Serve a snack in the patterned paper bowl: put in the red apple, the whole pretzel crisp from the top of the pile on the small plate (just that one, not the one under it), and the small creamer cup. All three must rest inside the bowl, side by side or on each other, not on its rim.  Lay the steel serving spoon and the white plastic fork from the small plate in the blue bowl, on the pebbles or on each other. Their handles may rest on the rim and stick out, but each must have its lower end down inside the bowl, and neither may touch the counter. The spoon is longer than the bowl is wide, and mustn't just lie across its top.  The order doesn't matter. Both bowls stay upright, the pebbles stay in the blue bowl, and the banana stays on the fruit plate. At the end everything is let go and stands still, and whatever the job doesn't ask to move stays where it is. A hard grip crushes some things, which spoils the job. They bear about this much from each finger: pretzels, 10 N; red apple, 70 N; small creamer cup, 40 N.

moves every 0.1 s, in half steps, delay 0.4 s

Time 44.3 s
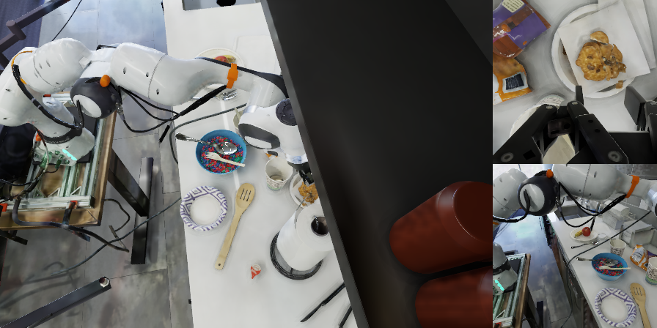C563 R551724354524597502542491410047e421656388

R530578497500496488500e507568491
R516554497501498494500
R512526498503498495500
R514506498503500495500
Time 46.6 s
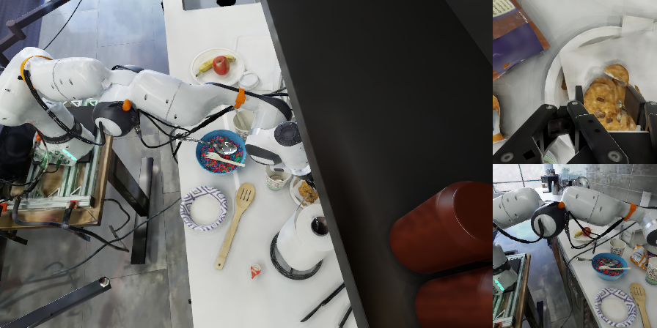C563 R561747358533594504553484417047e424674388

R494506503
R494506501
R494506501
R494506501501500504495
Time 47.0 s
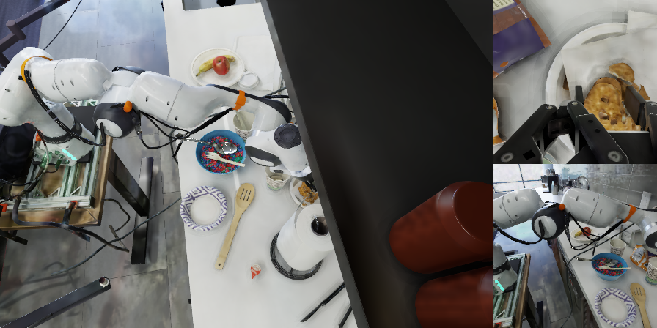C563 R561750358533594504553484417047e424675388

R494506499501500504495
R494506499
R492506499
R491504497
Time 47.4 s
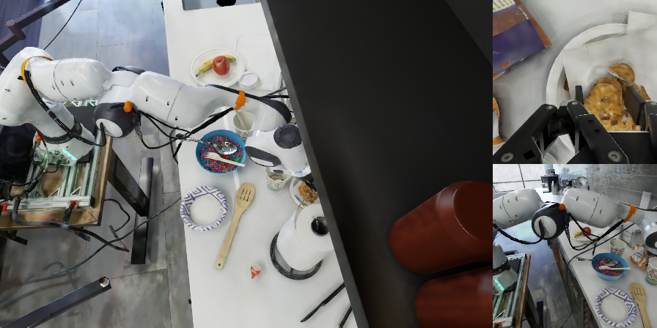C563 R561750358533594504553485417046e424675388

R492504499
R494504499
R496504501
R498504500
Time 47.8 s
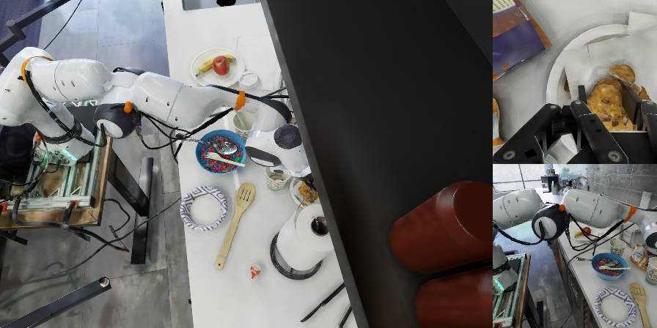C563 R561750358533594504553485417042e424675387

hold
hold
hold
hold
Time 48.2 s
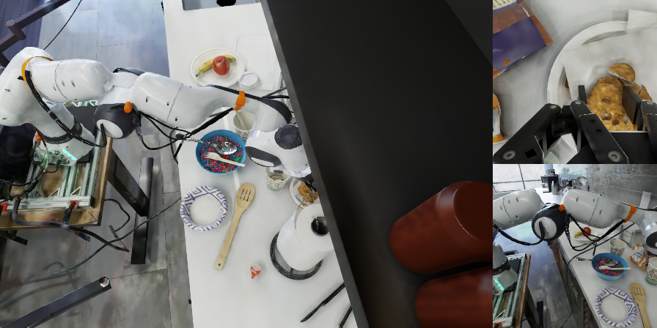C563 R560750358532595505554486417042e424676387

hold
hold
R498502500498500500505
R498502500498500500505
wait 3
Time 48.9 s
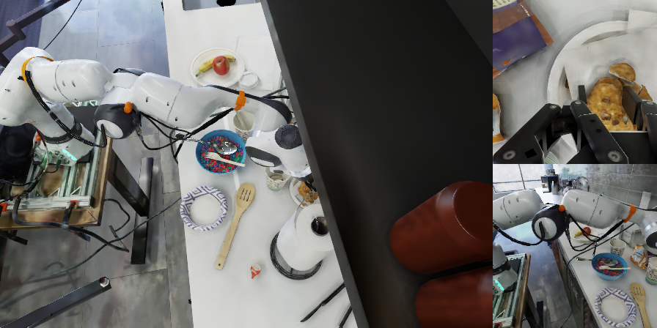C563 R560750358532595504554486417042e424676387

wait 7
R500502502500502500494
R500502502500502500494
hold
hold
hold
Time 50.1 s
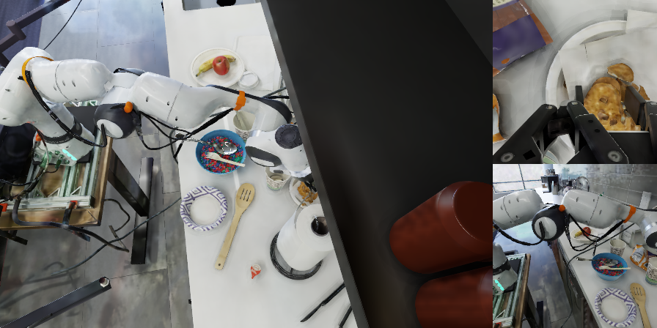C563 R560750358532595504554485417046e425676387

hold
hold
hold
hold
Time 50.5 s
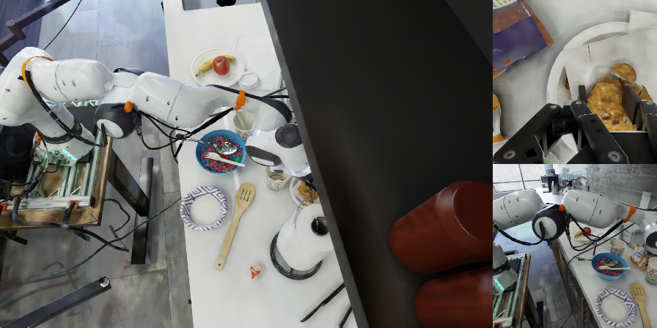C563 R560750358532595504554485417041e425676388

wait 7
R502494498
R504486497500502498500
R504472497e498476500
R504458497
R502424498
R500392498
R498364500
R494350501
R488350502
R486358502
R486382500
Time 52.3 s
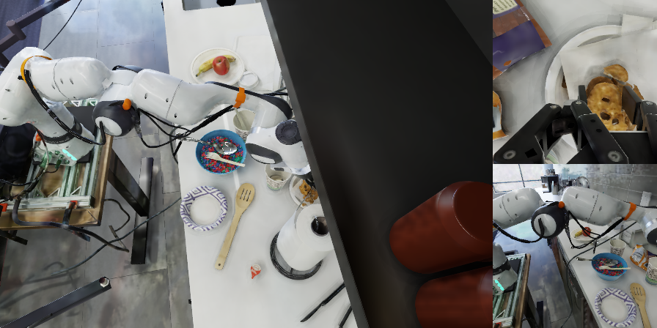C563 R561745358533594503554484417041e424673388

R488404498e493476495
R489432496e497490494
R493452495e499500494
R496464499e499504492
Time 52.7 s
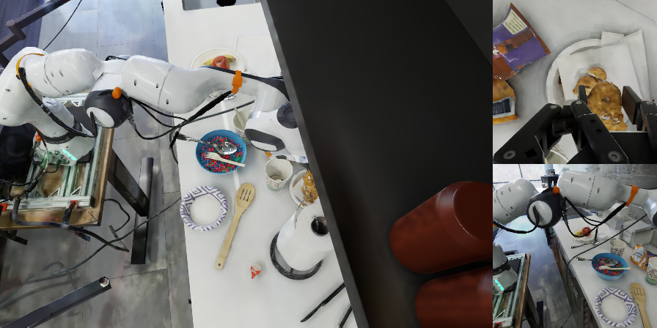C563 R561727359533594504554484417041e423664388

R498468500e501506492
R498468500e501506492
R500466500e501506492
R498468502e501508492
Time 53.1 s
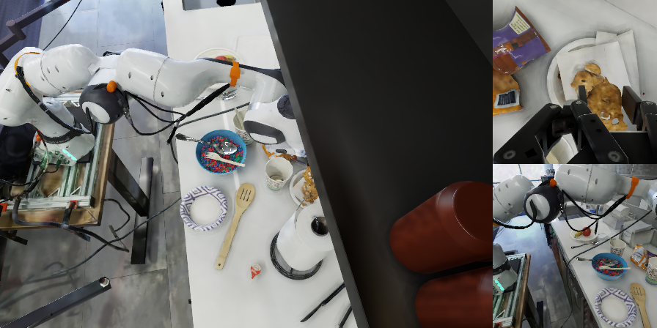C563 R559721358532595503554484417041e422661388

R500474502e501510492
R500486502e503514491
Re503520491
R502504500e505522491
R502506500e505524491
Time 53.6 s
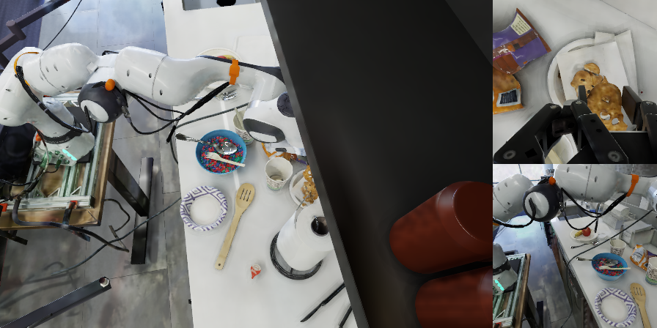C563 R559718358532595503553484417041e422660389

R502506500e505524491
R502506500e505524491
R504506499e505524491
R504506499e505524491
R504504499e505522491
Re505522491
R504498497e503520491
R503498495e503520491
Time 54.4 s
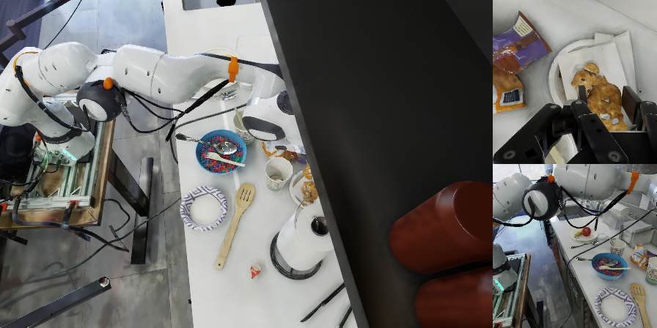C563 R559716358532595503553485417041e422659389

R503498495e503520491
R504498497e503520491
R504498497e503520491
Re503520493
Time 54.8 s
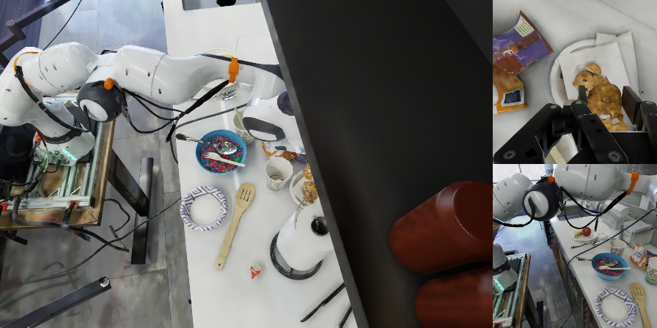C563 R559717359532595504553485417041e422659389

Re503520493
Re503518495
Re503516495
Re503516495
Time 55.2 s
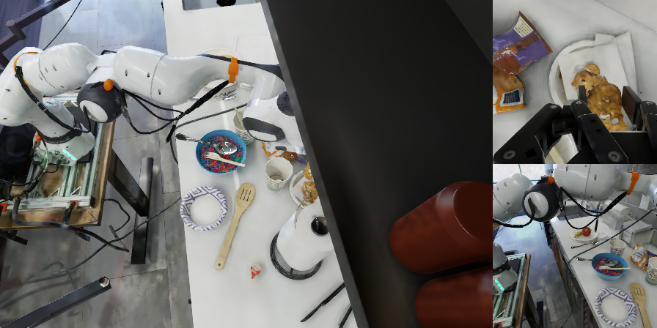C563 R559716358532595504553485417041e422659388

Re503514495
Re503514495
Re503514495
Re503514495
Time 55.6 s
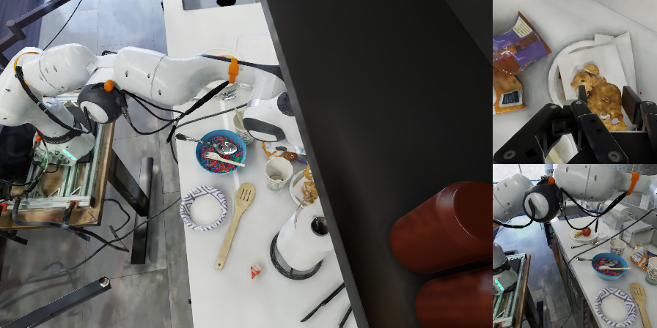C563 R559717358533594504553485417041e422660388

Re503514495
R501500506e503514495
R501500504e503514495
Re503514495
Re503514493
Re503514493
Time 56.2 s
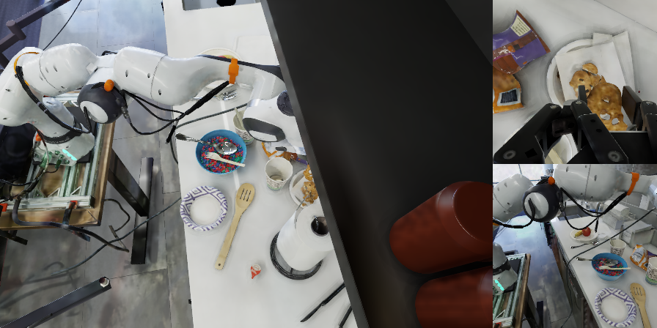C563 R559716358533594503553484417041e422660388

Re503514493
R479490497e487454506
R471486496502500502500e482434511
R444470493e461382520
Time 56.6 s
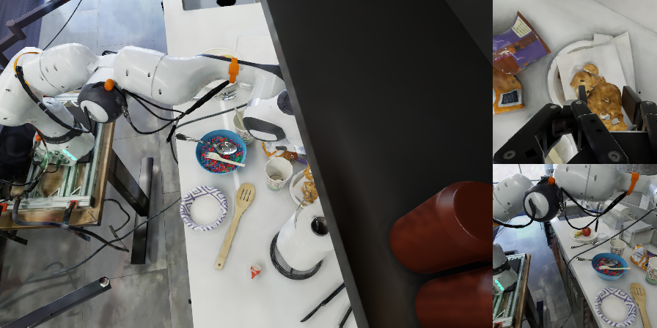C563 R559716358533594503553484417041e422659388

R395466478502498510500
R351466465499496516500
R315478456499496520500
R292490454500494524500
R279514460500492526500
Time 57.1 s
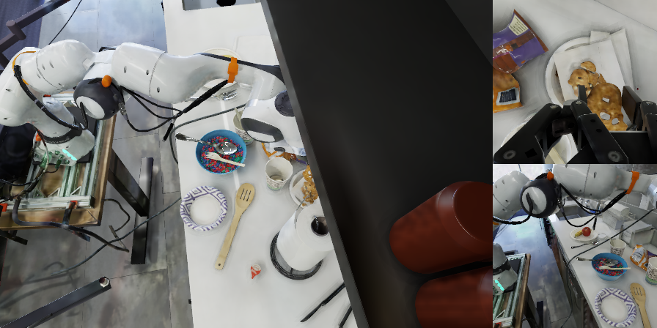C563 R558715356533594502551484416041e420654389

R276532467498488527500
R282544478498472523500
R289550487499458518500
R294558492499446516500
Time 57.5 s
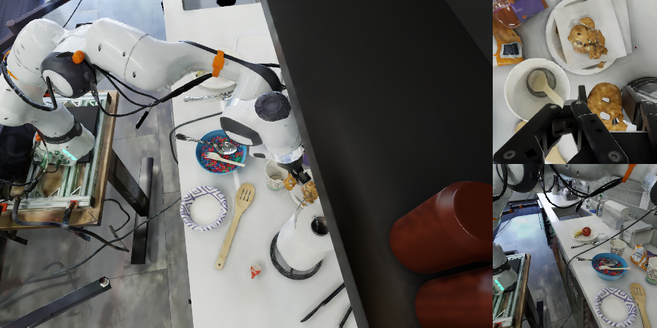C563 R539711345526597501551487415041e412636390

R298564494499442516500
R303568495498438514500
R309572498498436514500
R339584503500448510500
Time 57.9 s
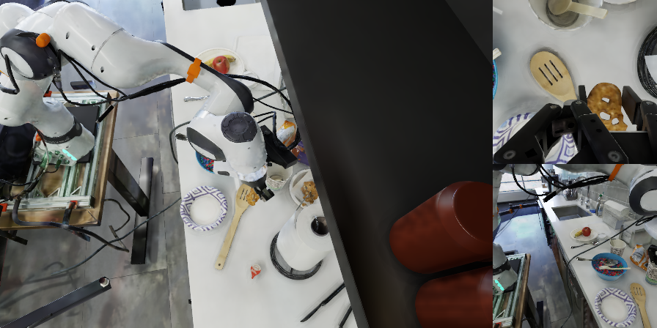C563 R512717337514599502560493420041e401622390

R365596507499460506500
R407596515498474502500
R440592520498480500500
R467572523500484500500
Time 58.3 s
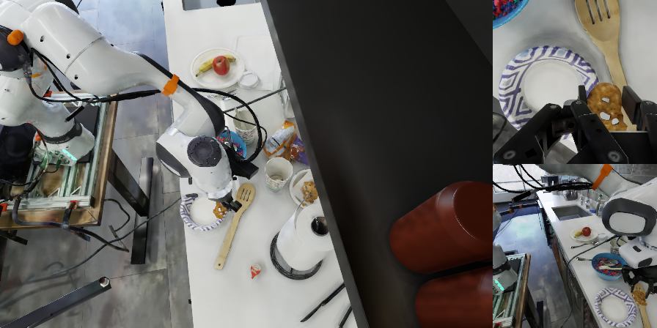C563 R487729332505600504578499437041e393616389

R485556523502488498500
R495544519502488498500
R497536517502490498500
R496524515502490498500
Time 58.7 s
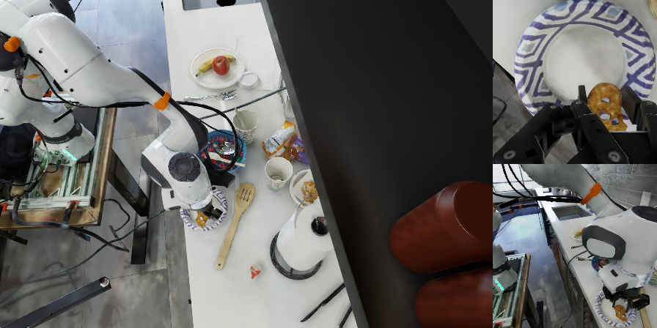C563 R474743330502600503583500445041e391615388

R496516515502490498500
R496508515504490497500
R496504515504490497500
R496504515504490497506
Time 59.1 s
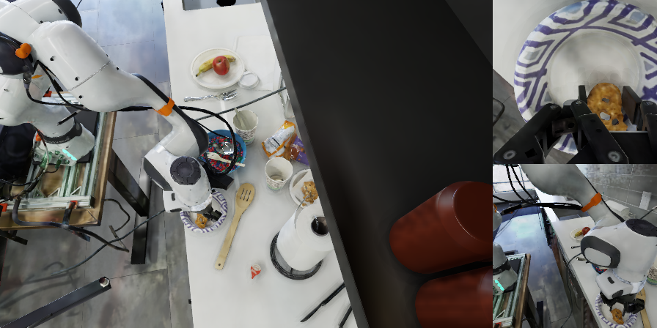C563 R473750331501600503584501445041e394617387

R497502517502490498506
R496502515502492498505
R496500511502494498500
R493498507
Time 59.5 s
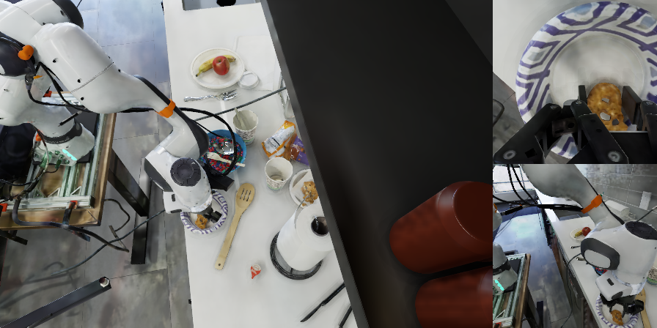C563 R473751331501600503584501446042e394618387

R495494505
R496492503
R499492504
R498494502
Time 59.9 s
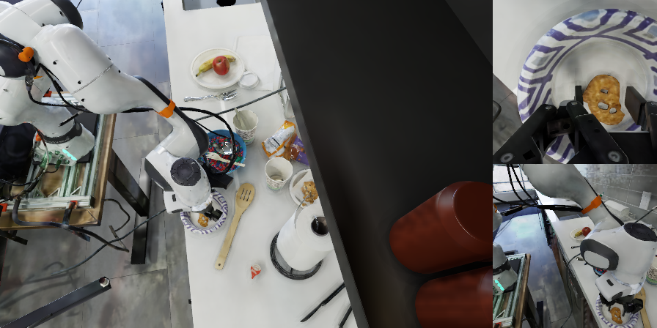C563 R473752333502600504586500449048e394618387

hold
hold
hold
hold
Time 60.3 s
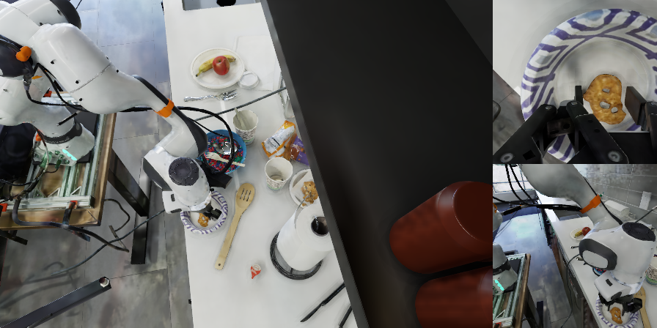C563 R473751333502600504586500449048e394617387

hold
R500472498
R499442496
R503396491
R502358488
R512374472496464503506
R520406458492428501506
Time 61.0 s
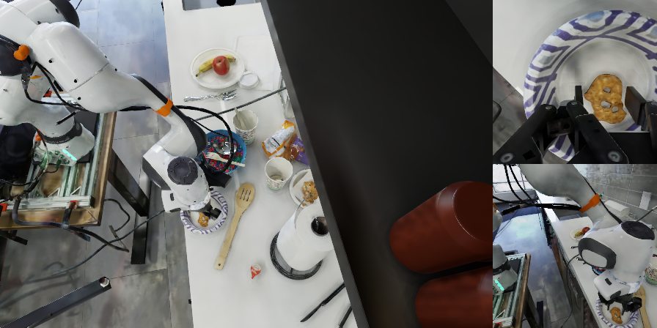C563 R473750333503600504586499449048e392616387

R530452447488392500500
R536488436486372498500
R547506428484360499500
R558516420484356499500
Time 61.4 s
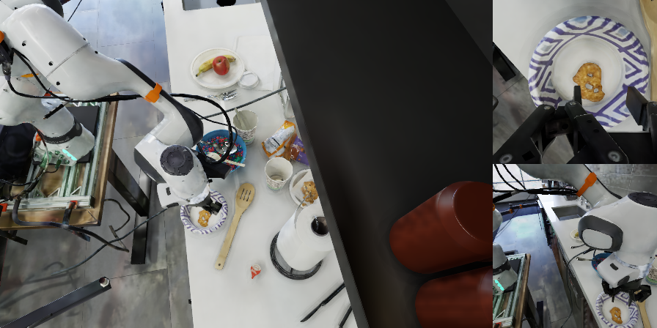C563 R475733331506600504591496458052e386611388

R567520412481352497500
R574524407483352497500
R576524405481350497500
R576526407479350497500
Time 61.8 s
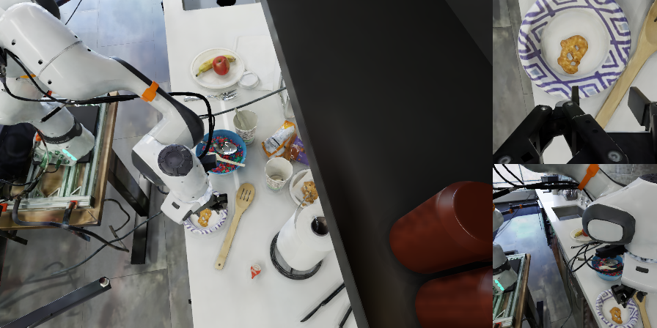C563 R480727324509600502597491520054e385612386

R573526409475350498500
R570526416473350498500
R570526418473352496500
R570528418473352496500
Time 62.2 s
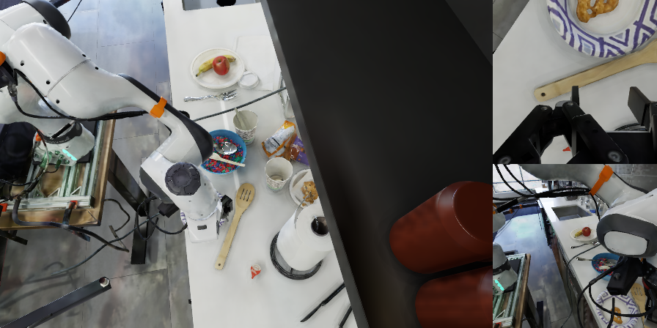C563 R488728313514599501556492582054e390618378

R568528418475360496500
R564530419475366496500
R557530426479384497500
R552528435482400499500
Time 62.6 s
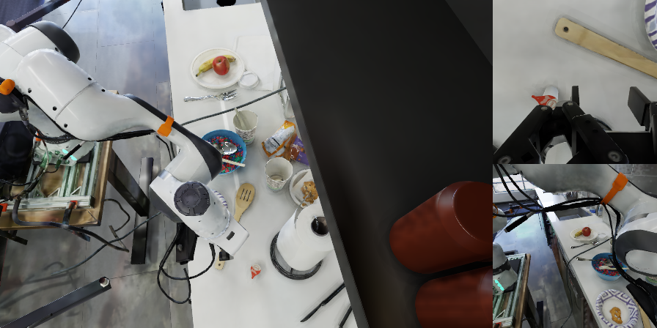C563 R496729304517598499492502600054e393624370

R542526449486422500500
R538526458490440500500
R526524472494462501500
R517522479496480503500
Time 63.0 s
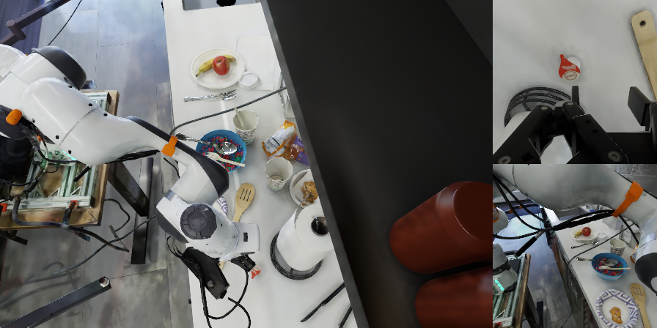C563 R504731293522597500426517566054e395634360

R510520486497490505500
R505518491499494506500
R503518493499496506500
R501518492499498506500
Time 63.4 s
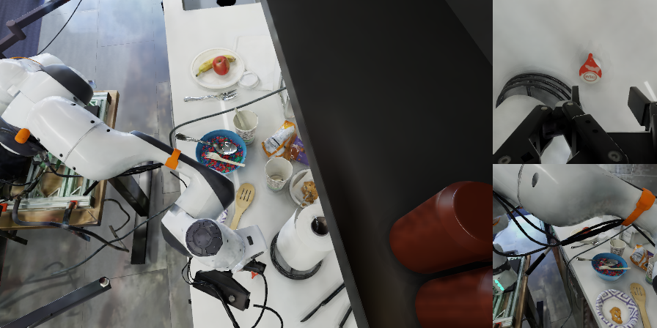C563 R509732288525597502411522541054e397642355

R503518491
R505512493
R506504497
R504498499
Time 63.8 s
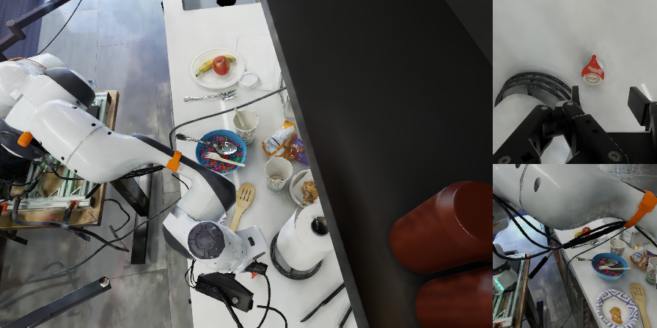C563 R509732288524597502410521538054e398644355

R502496502
R498496502
R496498501
R496500501
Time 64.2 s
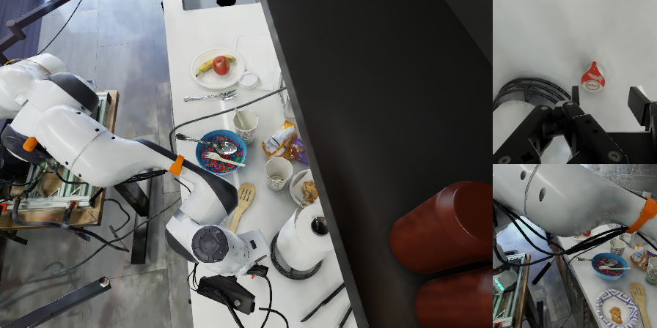C563 R509735287522597502409520537054e399647354

R494500501
R494500501
R496500501
R496500501
R496500501
R506526499500504502500
R518552499500506502500
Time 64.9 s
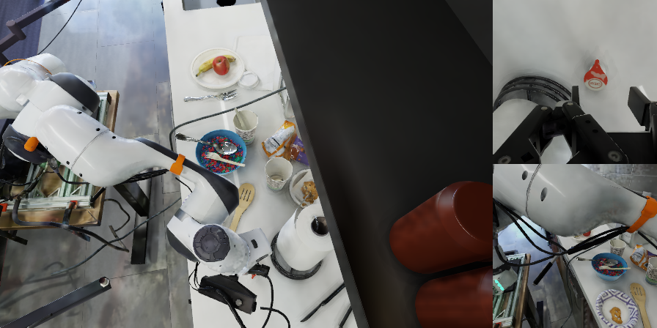C563 R510734287523597502409520537054e399647354

R526574500
R534588499
R535578492
R534562486497502494500
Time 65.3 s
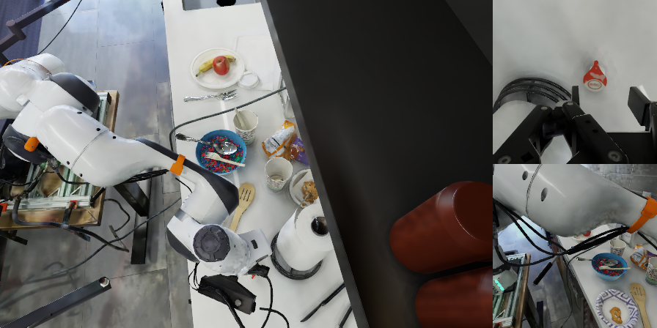C563 R510734287522597502410520538054e399647354

R530536483497502492500
R525516482497502492500
R522504482497502492500
R520500485497502494500
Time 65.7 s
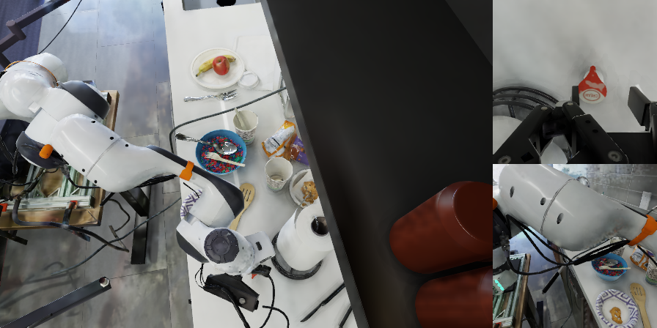C563 R511747289519598503410516540054e402654354

R518500487497500494474
R517504489497500494474
R515506492497500496478
R511506494499500496488
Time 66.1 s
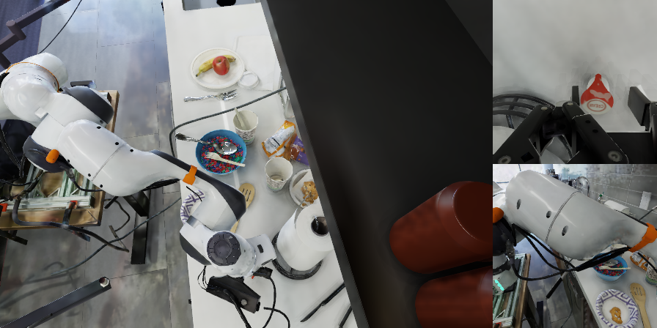C563 R512750288520598503410517540054e404657353

R508504497
R504500497
hold
hold
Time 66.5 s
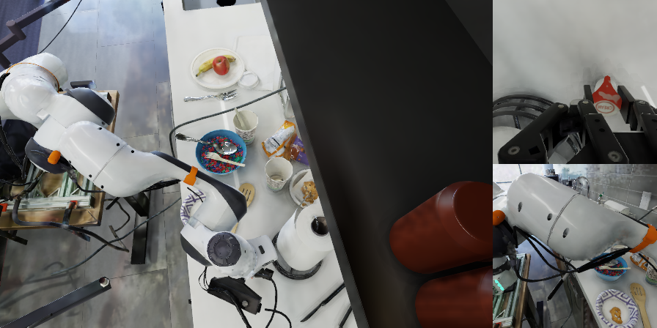C563 R514750287521598502410519540030e404659353

hold
hold
R499498504
R499498504
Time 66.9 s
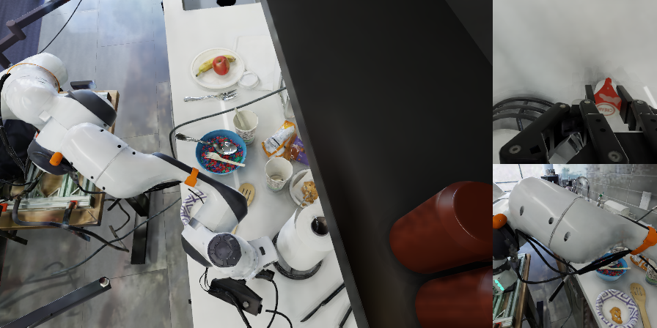C563 R515750286522598502411520541028e404660353

R497474505
R493452507
R491420507
R486396512
R478404516
R473420519505500505500
R471452521507500505500
R471478521507500507500
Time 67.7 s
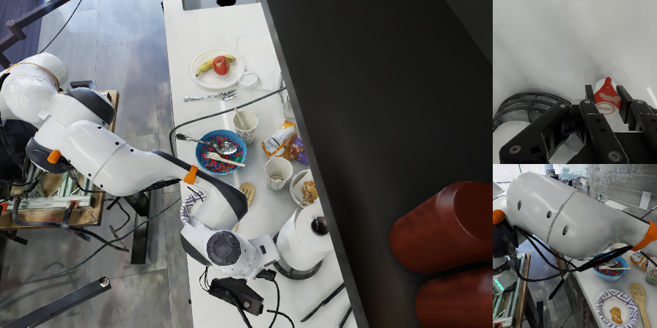C563 R516744286524597500411522540028e404658353

R473496521507500507500
R475500520507500505500
R477498518507502505500
R478496518507502505500
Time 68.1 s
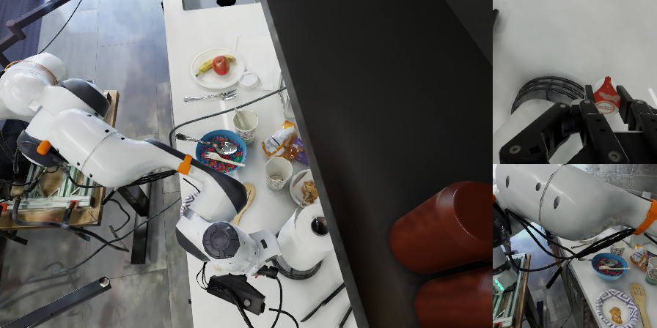C563 R516733285525597499411523539028e403653354

R480492515505502503500
R486492512
R491496509
R497500505
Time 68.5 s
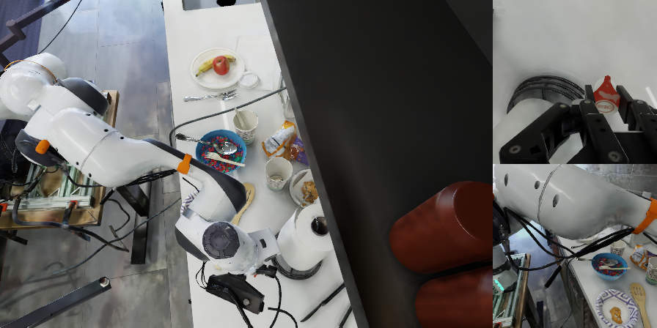C563 R515733286523597500411521539028e402651355

hold
R504504497
R504502497
R505500495
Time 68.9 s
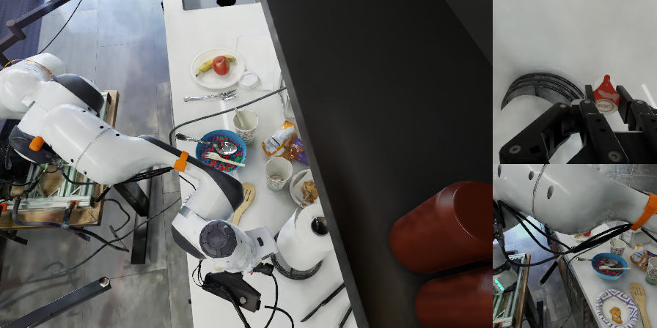C563 R513732288522598502410520540028e401649355

R505500495
R505500495
R505500495
R505500495
R505500495
R488500514500522500500
R471498533500544500500
R443496562500570500500
R416492584498588502500
R392486598497600505500
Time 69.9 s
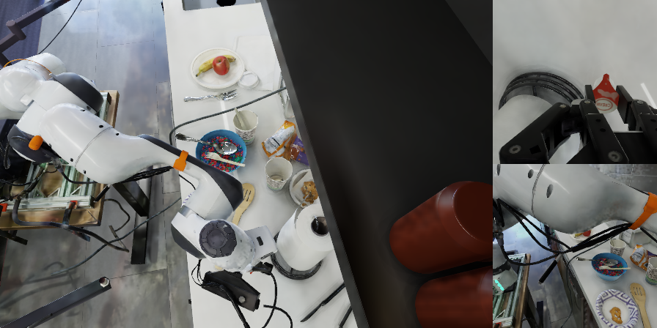C563 R512732288522598502411519542028e400647355

R377482607497606507500
R369482608497610505500
R367482604497610505500
R370482602494610503500
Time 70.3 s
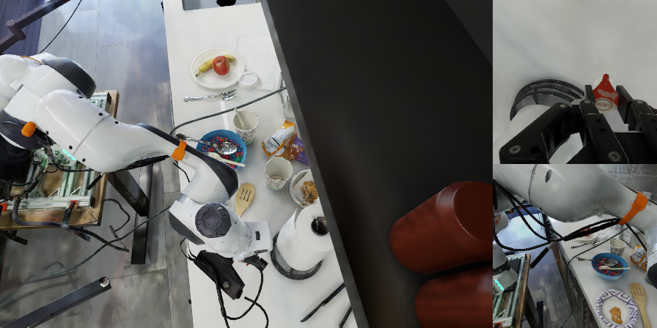C563 R510733295523597496431519570028e398638360

R374482599494608503500
R382482598494608501500
R386482595494608501500
R392488588494608501500
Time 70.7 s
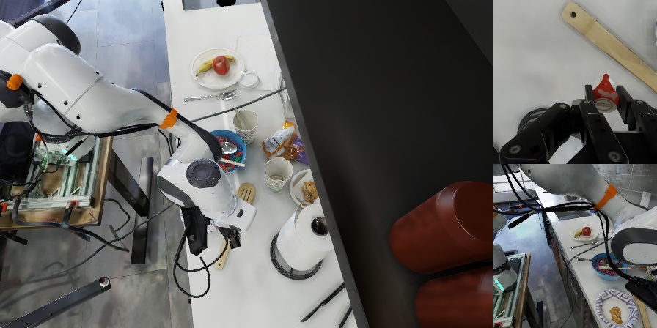C563 R497732310515598486478517596028e393622375

R395492581496608503500
R406520572496580503500
R417544562496554503500
R434568543494528503500
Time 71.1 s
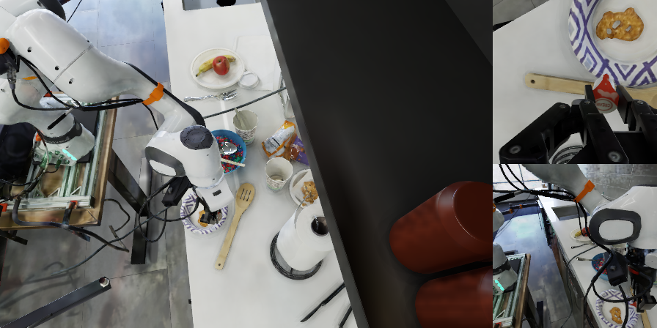C563 R483731324504598480534518592028e387613386

R453578524494512503500
R475568508494504501500
R489556496
R498544490
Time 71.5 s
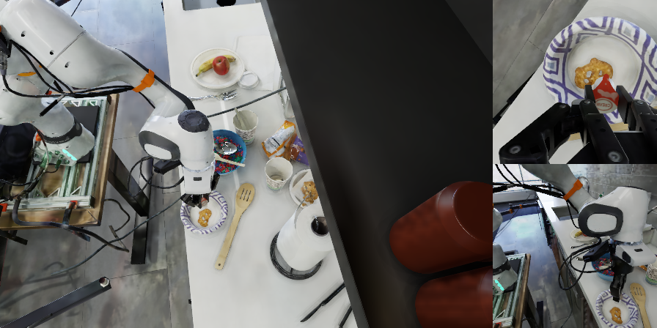C563 R471735336494598481568518571028e383609391

R502538489
R502524489496496499500
R502514489496496499500
R502508489496496499500
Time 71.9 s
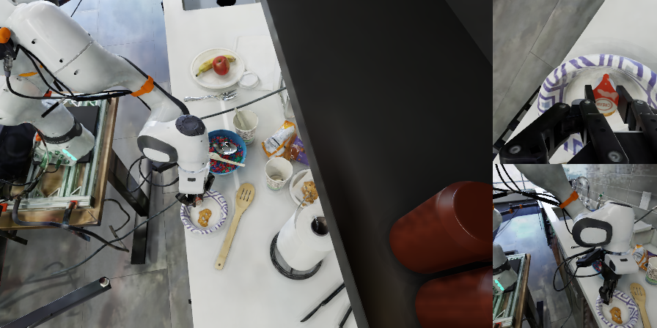C563 R467745340493598481571519568028e385610391

R500504490
R501504492496496501512
R499504492496498501512
R499504496496498501509
